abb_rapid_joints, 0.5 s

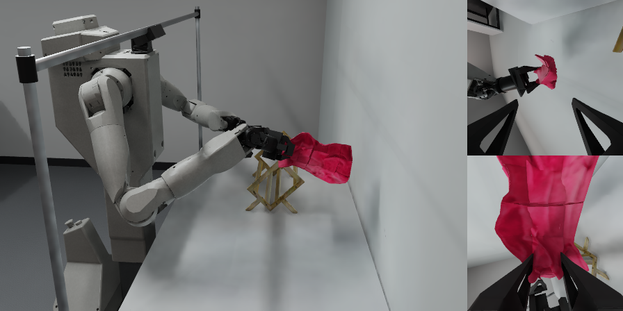R joints -24 -33 19 109 -135 -15 -51, 663 -122 337, 69 59 -42, -26 -34 -90, 46. L joints 34 49 -54 -119 -115 -7 11, 568 -2 335, 68 -73 -6, 72 68 -16, 89. Camera 633 -1752 908, -10 93 -34, 99 11 0
T_ROB_R: MoveAbsJ [-23.6,-33.5,19.0,108.9,-135.0,-14.7,-51.1], vmax, fine, tool0;
T_ROB_R: g_MoveTo 45.6;
T_ROB_L: MoveAbsJ [33.5,49.1,-54.3,-118.8,-115.4,-6.7,10.8], vmax, fine, tool0;
T_ROB_L: g_MoveTo 89.3;

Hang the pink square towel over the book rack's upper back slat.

T_ROB_R: MoveAbsJ [-23.9,-33.0,19.1,109.1,-135.1,-14.0,-51.5], vmax, fine, tool0;
T_ROB_R: g_MoveTo 0.0;
T_ROB_L: MoveAbsJ [33.8,48.9,-54.5,-118.4,-116.1,-6.7,10.8], vmax, fine, tool0;
T_ROB_L: g_MoveTo 89.1;
